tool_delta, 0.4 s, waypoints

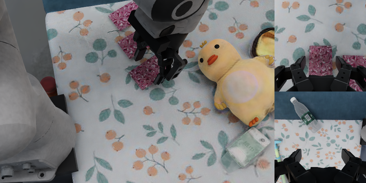R 229 452 -204, 1 100 1, -98 1 -22, 85. L 19 741 372, -31 92 -23, -59 1 81, 65. Camera 769, -1 92 39, 100 1 0

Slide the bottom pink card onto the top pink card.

L497498507500500499500
